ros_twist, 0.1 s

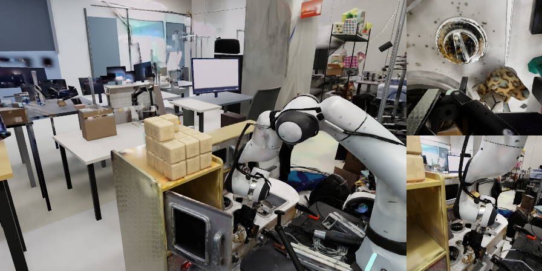R 505 111 19, 3 32 -95, -100 7 0, 78. Camera -146 862 863, 73 -60 -33, -63 -78 0

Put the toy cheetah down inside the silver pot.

twist: {linear: {x: 0.000, y: 0.000, z: 0.000}, angular: {x: 0.00, y: 0.00, z: 0.00}}
gripper: {position: 0.074}
